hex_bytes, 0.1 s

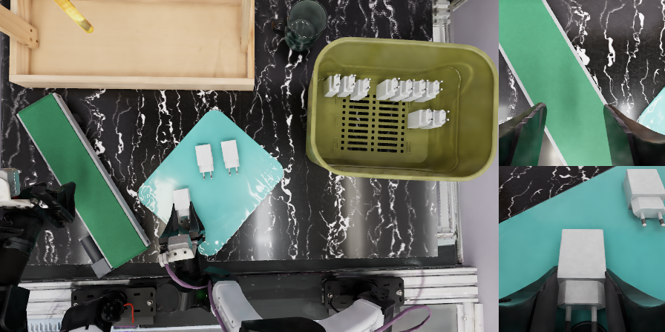R -137 720 -92, -16 9 98, 99 -1 16, 36. L -354 572 -31, -2 59 81, 100 0 2, 51. Camera 741, 4 100 1, 100 -4 0

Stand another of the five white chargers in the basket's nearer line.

8957FD7F67FF804810B1B8008008008008008006A6
